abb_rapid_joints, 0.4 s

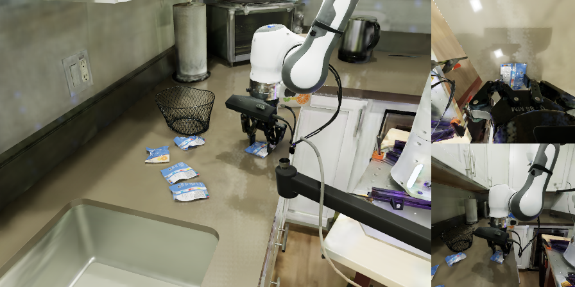R joints 2 9 17 -150 -7 159 120, 403 150 9, 0 0 -100, 100 -6 0, 56. Camera 5 924 540, 50 -69 -52, -81 -59 0
MoveAbsJ [2.4,9.1,16.9,-150.4,-6.8,159.4,120.2], vmax, fine, tool0;
g_MoveTo 56.1;

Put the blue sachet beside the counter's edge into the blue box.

MoveAbsJ [1.9,5.7,17.7,-151.0,-4.9,156.7,118.7], vmax, fine, tool0;
g_MoveTo 16.2;
